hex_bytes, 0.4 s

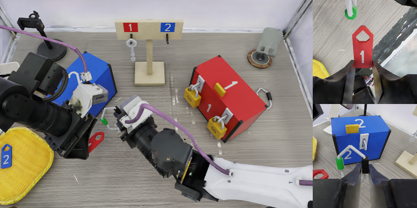R -79 517 256, -66 4 75, 74 -10 66, 10. L -164 530 171, 46 89 4, 67 -31 -68, 29. Camera 720, 2 88 48, 100 -2 0

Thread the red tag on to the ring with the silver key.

800800800800800800FFF8317F5804800800800FFF
